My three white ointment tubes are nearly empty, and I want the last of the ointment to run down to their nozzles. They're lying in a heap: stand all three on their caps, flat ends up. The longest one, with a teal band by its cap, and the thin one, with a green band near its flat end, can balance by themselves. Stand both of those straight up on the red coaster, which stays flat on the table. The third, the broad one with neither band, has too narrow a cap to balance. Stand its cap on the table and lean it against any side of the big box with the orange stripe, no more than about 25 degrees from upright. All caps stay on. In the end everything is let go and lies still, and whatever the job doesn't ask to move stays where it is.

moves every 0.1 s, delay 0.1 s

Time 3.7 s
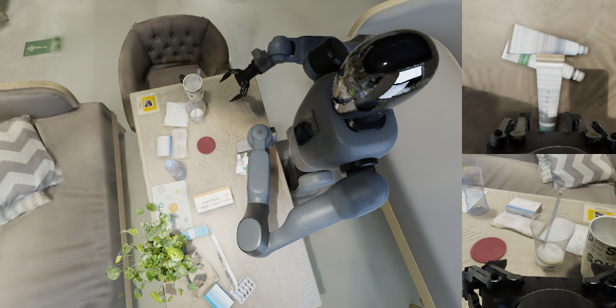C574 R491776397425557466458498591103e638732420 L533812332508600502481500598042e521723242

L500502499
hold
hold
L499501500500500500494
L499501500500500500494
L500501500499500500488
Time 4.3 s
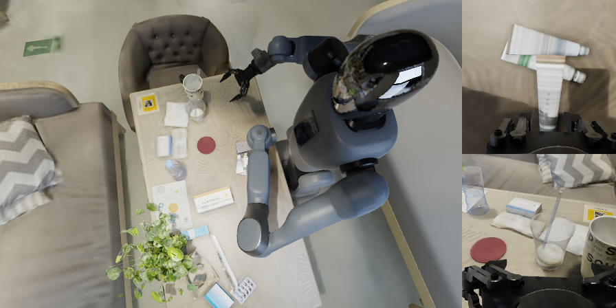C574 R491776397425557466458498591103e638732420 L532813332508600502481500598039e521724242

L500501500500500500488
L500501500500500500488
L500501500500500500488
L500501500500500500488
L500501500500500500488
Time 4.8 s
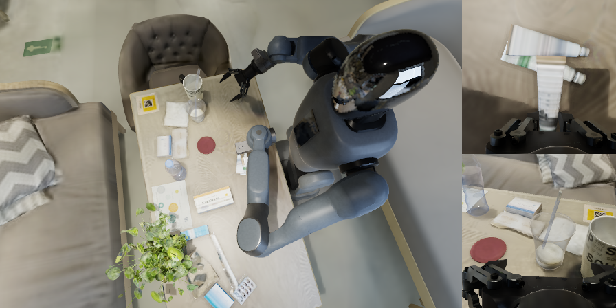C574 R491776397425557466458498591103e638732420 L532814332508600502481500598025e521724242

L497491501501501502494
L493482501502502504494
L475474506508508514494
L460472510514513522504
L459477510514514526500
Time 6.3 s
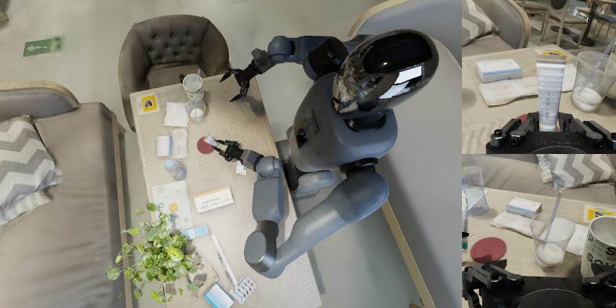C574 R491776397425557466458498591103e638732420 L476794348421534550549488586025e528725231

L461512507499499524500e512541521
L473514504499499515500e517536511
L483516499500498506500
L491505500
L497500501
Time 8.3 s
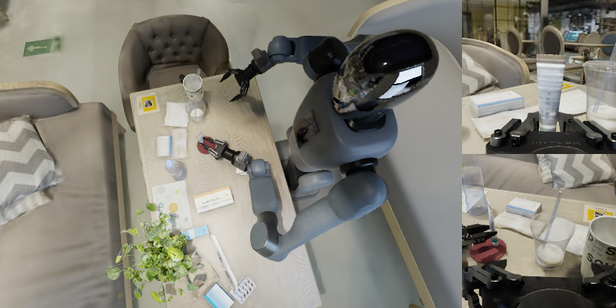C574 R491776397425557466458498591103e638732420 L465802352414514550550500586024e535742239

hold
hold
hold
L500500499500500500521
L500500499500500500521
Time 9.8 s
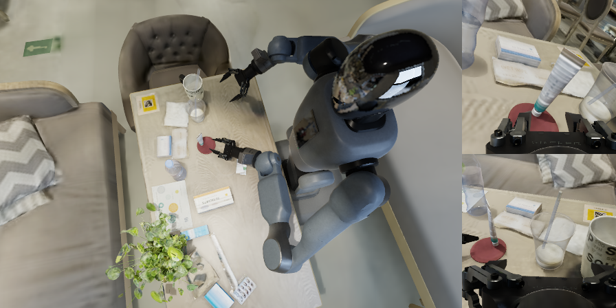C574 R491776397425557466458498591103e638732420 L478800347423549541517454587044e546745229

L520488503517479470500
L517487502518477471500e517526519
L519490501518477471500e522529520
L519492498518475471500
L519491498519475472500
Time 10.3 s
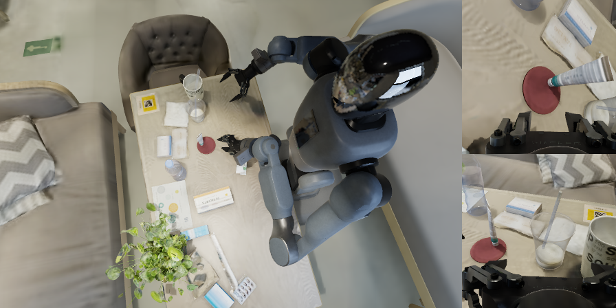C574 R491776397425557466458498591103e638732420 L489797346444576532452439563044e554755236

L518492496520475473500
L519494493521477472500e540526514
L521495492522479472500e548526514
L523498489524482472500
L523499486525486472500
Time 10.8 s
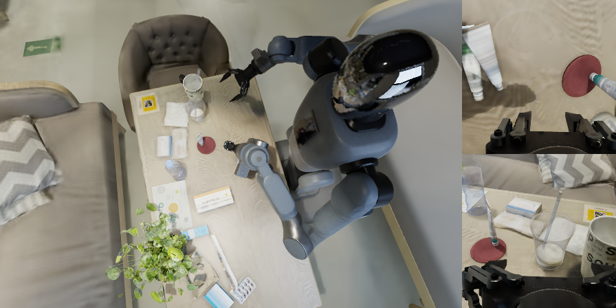C574 R491776397425557466458498591103e638732420 L500794343473584546408463514044e569766242

L521503482523492475500
L519507480520496478500
L512511483513498485500
L505512488507500492500
L503506495503500497500
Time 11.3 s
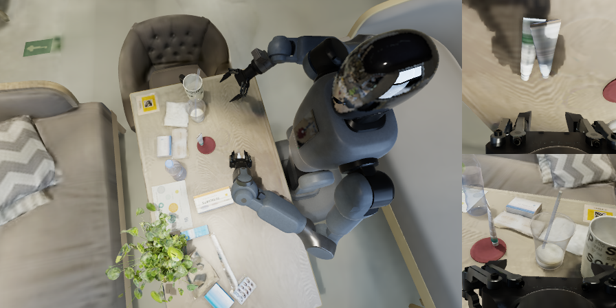C574 R491776397425557466458498591103e638732420 L511796337498569573400499499044e588770243

L500503497
L499501499
L499500499
hold
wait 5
L499508498499500500487
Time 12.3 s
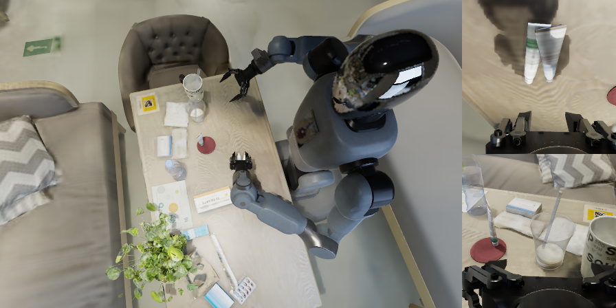C574 R491776397425557466458498591103e638732420 L511797336498568573400500498044e590770243

L498515497499499500487
L499527496498497499490
L499535495497497499500
L501534497
L501529498499499499500e511504512
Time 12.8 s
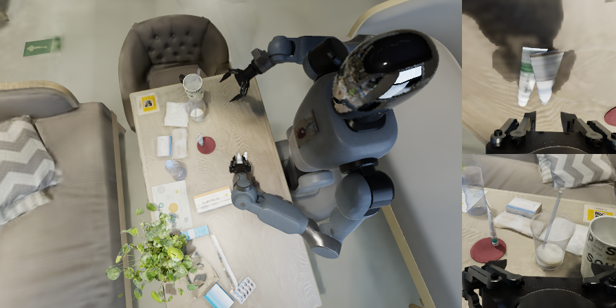C574 R491776397425557466458498591103e638732420 L510807334495571571400499495032e593770244

L502520500e509504512
L502512501
L500505500
L500502500
hold
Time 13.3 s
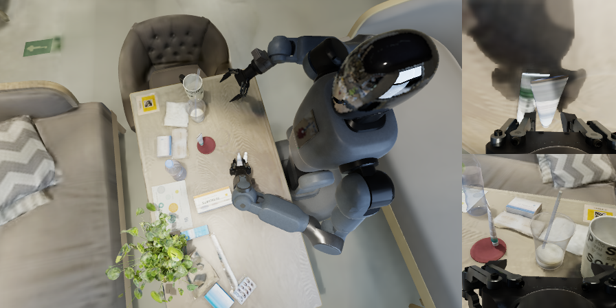C574 R491776397425557466458498591103e638732420 L510814334495571570400499494032e596771246

hold
L500501501501500500494
L500501501501500500494
L500501501500500499488
L500501500500500499488
L500501500500500500488
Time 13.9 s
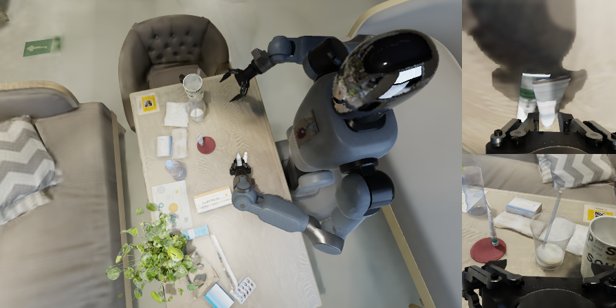C574 R491776397425557466458498591103e638732420 L510815334495571570400500494023e596771247

L500501500500500500489
L500500500500500500494
L500500500500500500494
L501491497498501503494
L501482494496502506504
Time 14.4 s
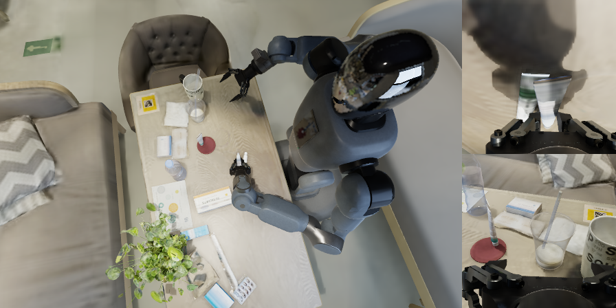C574 R491776397425557466458498591103e638732420 L510814333495572569400499494021e595770244

L502476484487510517500
L503476474479517527500
L502477472477523529500
L503482473476525528500e479469449
L501487470475527526500e475465450
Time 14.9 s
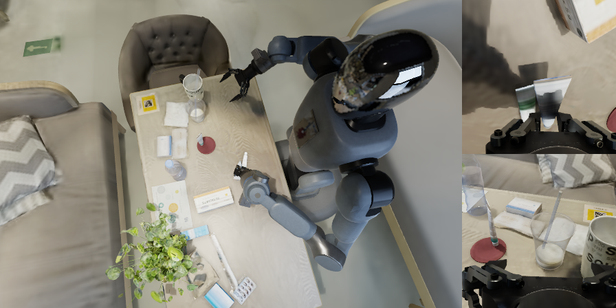C574 R491776397425557466458498591103e638732420 L510807321481586547409466524021e593764231

L502488470474528524500
L499489471474529522500
L500491472474530520500
L496493469473529518500
L497495470472529516500e487475479
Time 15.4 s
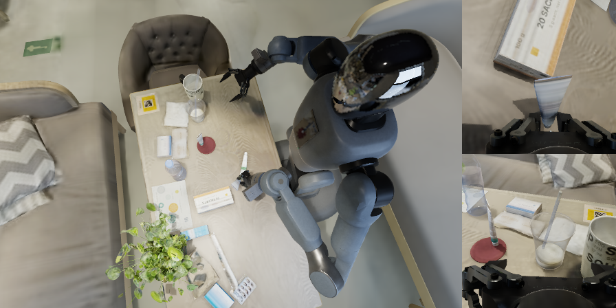C574 R491776397425557466458498591103e638732420 L509803303460590518454463581021e585749213

L493498473475526513500e489478483
L493502476477523510500
L492506484486514507500
L495510492493506503500
L497507496497502501500
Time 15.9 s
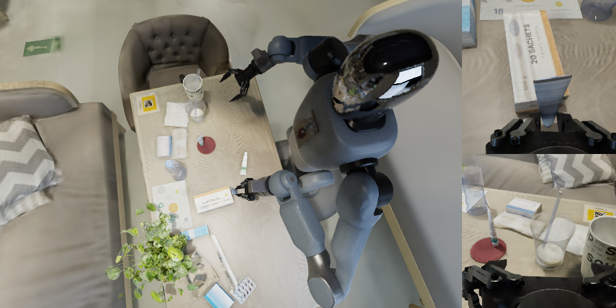C574 R491776397425557466458498591103e638732420 L505804291447585503493493599021e581741207

L499502500
hold
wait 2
L497502500
L495506499
L495507499
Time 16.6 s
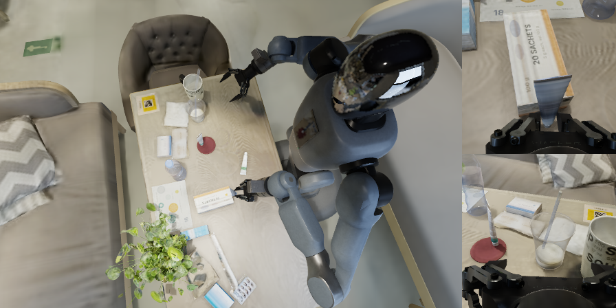C574 R491776397425557466458498591103e638732420 L504806290446584502494494600021e581741207

L496507499
L498505500
L500503500
hold
hold
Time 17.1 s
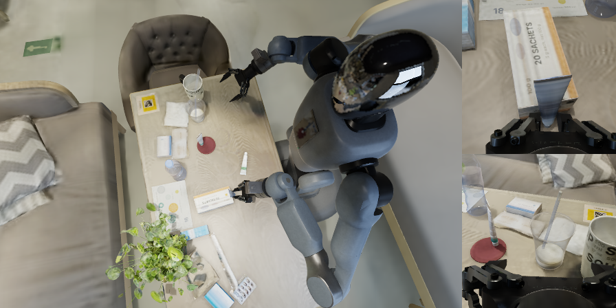C574 R491776397425557466458498591103e638732420 L502809290446584502494494600021e581741207

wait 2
L500501500500500500521
L500500500500500500521
L500500500500500500517
L500500500500500500505
L506493501503497499500
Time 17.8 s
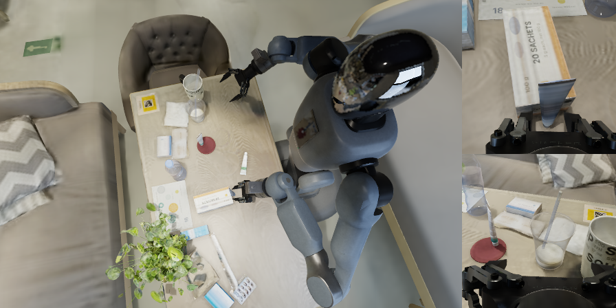C574 R491776397425557466458498591103e638732420 L502809290446584502494494600041e582741207

L512487502506495498500
L516485510516486494500
L519488516526478489500
L515490522527476486500
L511493523526476484500
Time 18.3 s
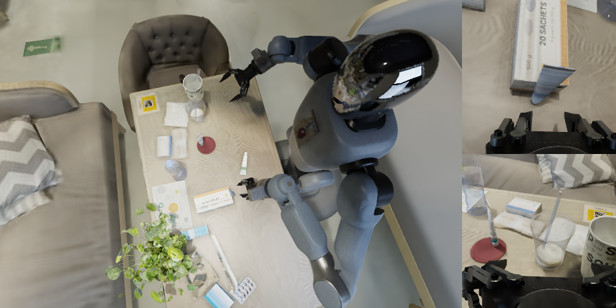C574 R491776397425557466458498591103e638732420 L510805295456589514468470590041e586741206

L508493530525477481500
L506494529523477479500
L503491534521477477500
L504492535520478475500
L501490540518479474500
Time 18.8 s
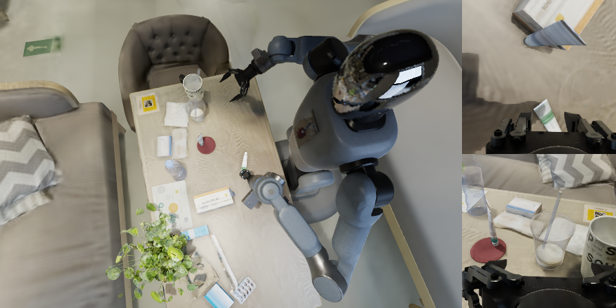C574 R491776397425557466458498591103e638732420 L516800313481590540422461550041e585749213

L502491541516480472500e479524532
L500491540514484474500e478522532
L497494534510487477500
L497500524507492484500
L497504513504496491500
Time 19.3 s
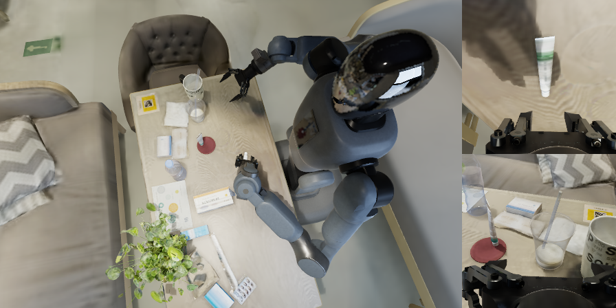C574 R491776397425557466458498591103e638732420 L518796333505580559402494517041e577761229

L498504504501498496500
Le502505507
Le503503505
hold
hold
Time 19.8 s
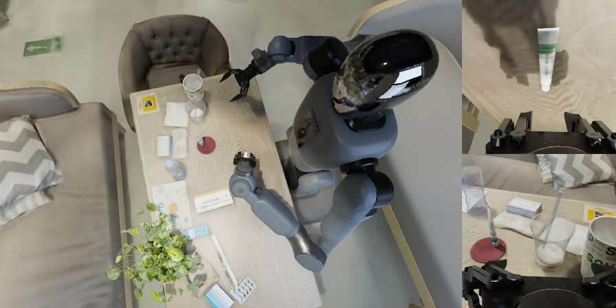C574 R491776397425557466458498591103e638732420 L518797336508579561401499514041e576763233

hold
L500507499500500500493
L500514498500499500493
L502526497500499499495
L502534497
L502533497e517508510
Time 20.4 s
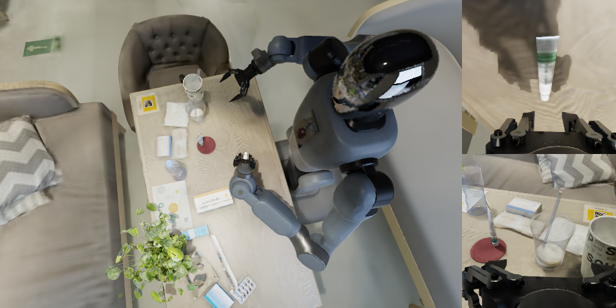C574 R491776397425557466458498591103e638732420 L517804335507578562401498514035e579764234

L502529498e515508511
L502518500
L500512499
L499505499
hold
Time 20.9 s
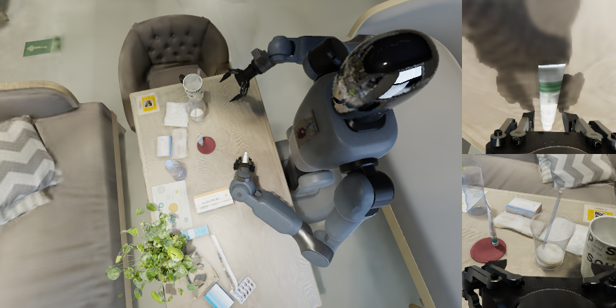C574 R491776397425557466458498591103e638732420 L518814334508578561401499514035e584767237

hold
hold
L500501500500499500494
L500501500500499500494
L500501500499500500488
L500501500499500500488
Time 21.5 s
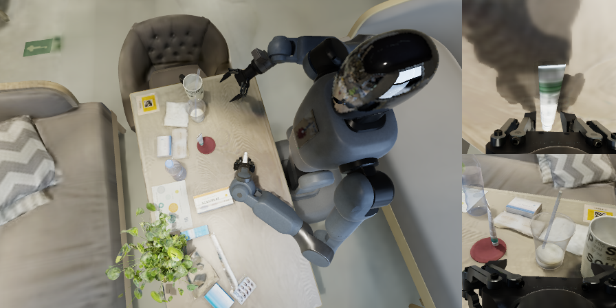C574 R491776397425557466458498591103e638732420 L518815335508578562401500513030e585767237

L500501499500500501488
L500500499500500500488
L501500499500500500489
L500500499500500500491
L497492500499501504494
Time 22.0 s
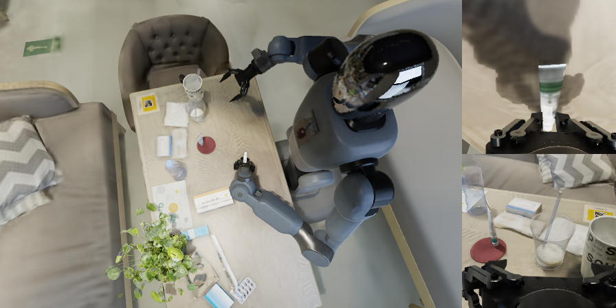C574 R491776397425557466458498591103e638732420 L518815335508578562401499513017e584767237

L494484501497503508494
L485479507492510520504
L477478511488517530500
L477481514486521532500
L476486513484522532500
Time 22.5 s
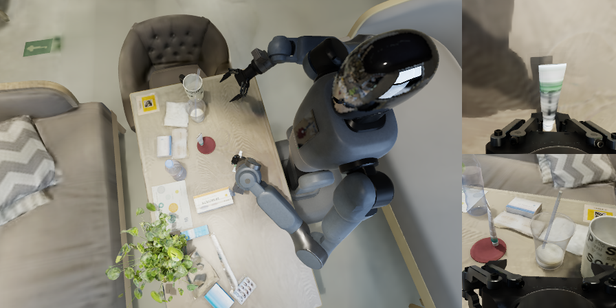C574 R491776397425557466458498591103e638732420 L509809335489587548409472531017e576764235

L477490514482523530500e454482496
L478491514480524528500e450480500
L475491511479524528500
L477493512478525526500
L477496511477525525500
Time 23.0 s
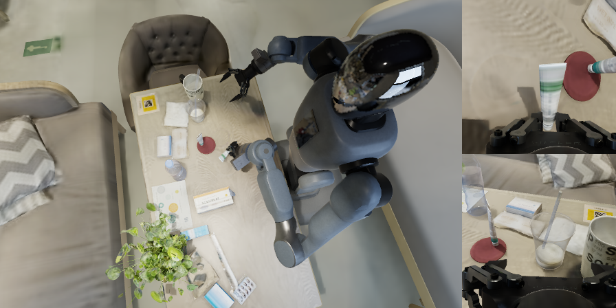C574 R491776397425557466458498591103e638732420 L495805340457586527455453576017e556756235

L474496510477524525500
L474497508476523525500
L473496509476523525500
L474500508479520523500
L474503506482516521500e491496507
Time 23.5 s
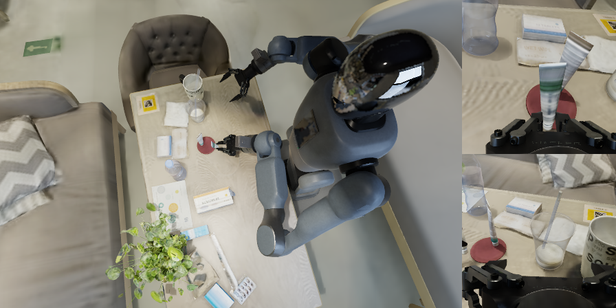C574 R491776397425557466458498591103e638732420 L481802344429568519509483598017e540749241

L483509503488509513500e501504505
L492513502495504505500
L497508503
L499503501
L501500502
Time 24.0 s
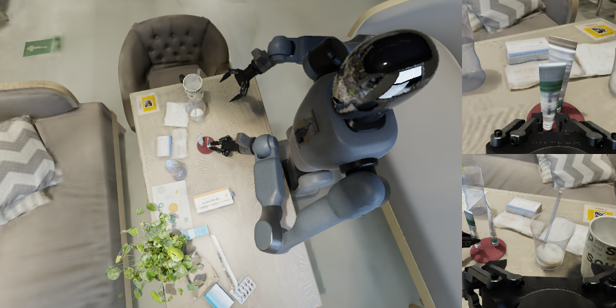C574 R491776397425557466458498591103e638732420 L474805345420557519523500597017e539748242

L501499502
L501499502
L501499502
L501500502
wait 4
L501503500
L501506501499500499500
L500508501
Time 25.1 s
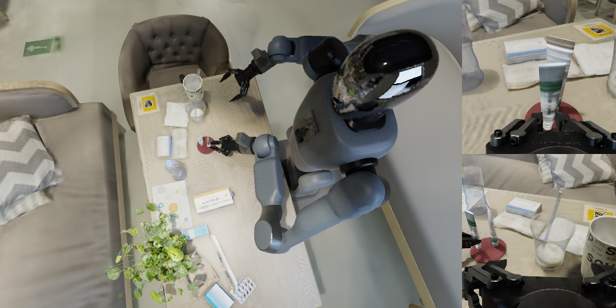C574 R491776397425557466458498591103e638732420 L474806346420557519523500597017e539749243

L500508501e508508502
L500507499e510509500
L500505499
L498502497
L498501498
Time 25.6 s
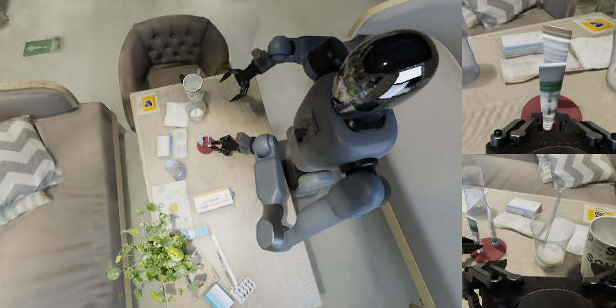C574 R491776397425557466458498591103e638732420 L474809347421558519524500597017e541751244

L499500498
L499500498
L499500498
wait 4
L500500500500500500521
L500500500500500500521
L500500500500500499516
hold
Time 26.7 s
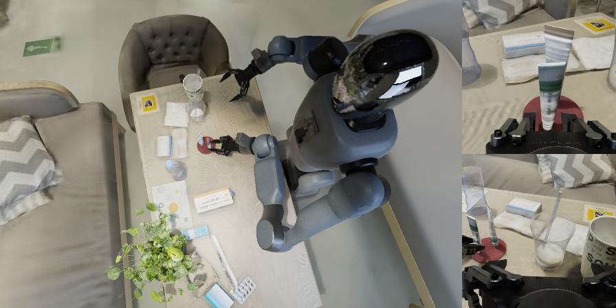C574 R491776397425557466458498591103e638732420 L474809347421558519523500597035e541751243

L505494498
L511489496
L517476492502503497500e513499480
L520465487503506495500e516494469
L512459487502502498500
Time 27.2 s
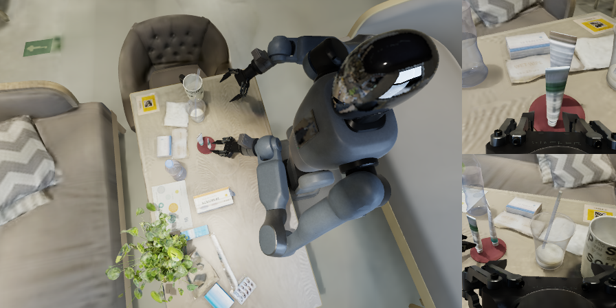C574 R491776397425557466458498591103e638732420 L478803342423561520525500597036e543751239

L504459492501499502500
L499471497500498503500
L498482499499498503500e507509506
L499492502e508510506
L502499503
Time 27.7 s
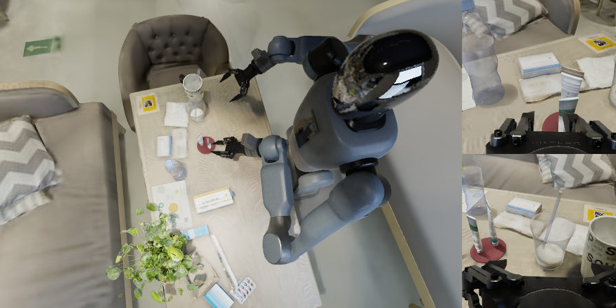C574 R491776397425557466458498591103e638732420 L479789338421559518523501597036e546750235

L501499502
hold
hold
hold
hold
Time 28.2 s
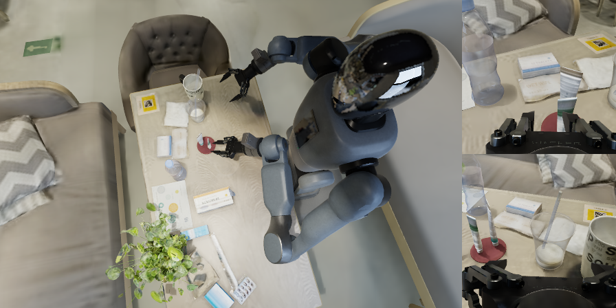C574 R491776397425557466458498591103e638732420 L479789338421558518523501597036e547751235

hold
hold
hold
hold
hold
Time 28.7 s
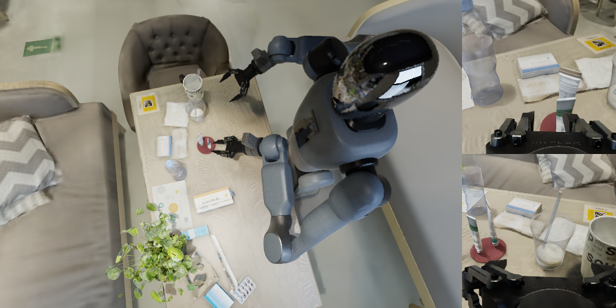C574 R491776397425557466458498591103e638732420 L480789339421559519523501597036e547751235

hold
hold
hold
hold
